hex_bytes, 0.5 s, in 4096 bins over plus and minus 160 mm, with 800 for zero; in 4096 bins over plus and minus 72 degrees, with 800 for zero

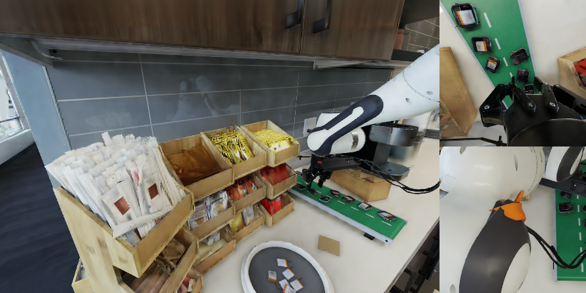R 416 448 709, -2 99 10, -98 0 -18, 56. Camera 528, -1 32 95, 100 4 0

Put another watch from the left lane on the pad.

80C8018738008008005C3
